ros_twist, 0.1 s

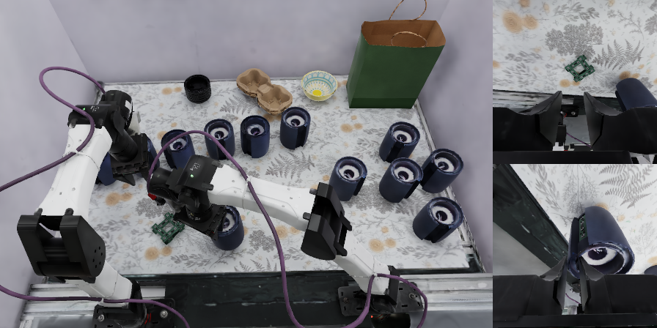R 154 90 139, 4 9 -99, 87 -49 -1, 16. L 290 269 187, 20 -4 -98, 11 -99 6, 34. Camera -178 11 952, 54 -1 -84, -6 -100 -3

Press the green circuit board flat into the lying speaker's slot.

right_twist: {linear: {x: 0.000, y: -0.010, z: -0.070}, angular: {x: 0.07, y: 0.05, z: -0.04}}
right_gripper: {position: 0.000}
left_twist: {linear: {x: 0.000, y: 0.000, z: 0.000}, angular: {x: 0.00, y: 0.00, z: 0.00}}
left_gripper: {position: 0.034}
